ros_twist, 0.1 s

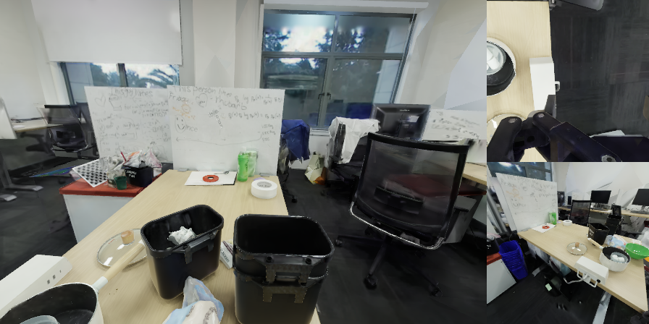R 337 142 432, -4 25 -97, -21 95 25, 88. Camera 301 -423 474, 91 26 -31, 29 -96 4

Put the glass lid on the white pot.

twist: {linear: {x: 0.052, y: -0.017, z: -0.046}, angular: {x: -0.03, y: 0.02, z: -0.02}}
gripper: {position: 0.088}
